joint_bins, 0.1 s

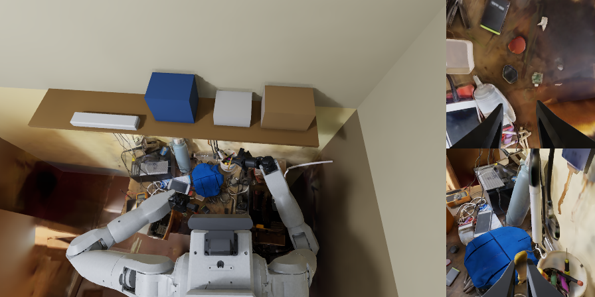R joints -13 -28 17 110 -10 -40 56, 555 -49 348, 30 84 -44, 94 -35 -2, 10. L joints 18 66 -54 -122 -22 27 67, 341 229 141, -2 -15 -99, -94 35 -3, 31. Camera 56 -22 1477, 45 2 -89, 1 -100 -2

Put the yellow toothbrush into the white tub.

120 129 132 118 130 129 130 0 123 126 127 132 117 128 126 91
